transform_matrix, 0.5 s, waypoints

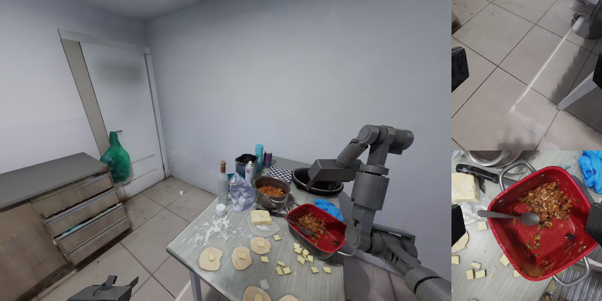R 616 -422 330, 42 0 -91, 0 -100 0, 94. L 436 431 -24, 76 0 -65, 0 -100 0, 94. Base. Head 0 23. Camera 47 -2 746, 92 0 -39, 0 -100 0
right matrix: 0.909 0.005 0.417 0.616 0.004 -1.000 0.002 -0.422 0.417 0.000 -0.909 0.330; gripper: 0.094
left matrix: 0.652 -0.002 0.758 0.436 0.001 -1.000 -0.004 0.431 0.758 0.003 -0.652 -0.024; gripper: 0.094
base: 0.000 0.000 0.000
head: 0.000 0.394

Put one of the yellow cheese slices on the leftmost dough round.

right matrix: 0.909 0.006 0.416 0.616 0.005 -1.000 0.003 -0.421 0.416 -0.001 -0.909 0.330
left matrix: 0.651 -0.002 0.759 0.436 0.001 -1.000 -0.003 0.431 0.759 0.003 -0.651 -0.024
base: 0.014 -0.010 0.033
